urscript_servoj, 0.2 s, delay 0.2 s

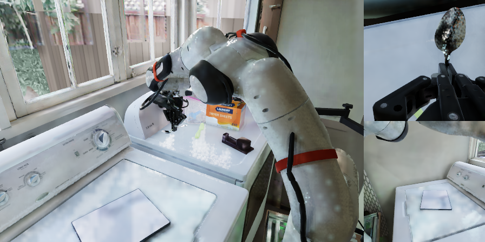R joints -10 37 -36 -90 25 120 57, 541 -436 76, 2 1 -100, 93 -36 2, 6. Camera 130 475 606, 34 -83 -44, -93 -38 0
servoj([-0.1830, 0.6425, -0.6251, -1.5742, 0.4438, 2.0929, 0.9904])
rq_move(238)

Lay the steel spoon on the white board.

servoj([-0.0009, 0.4856, -0.6730, -1.7954, 0.3575, 2.1617, 1.1238])
rq_move(255)
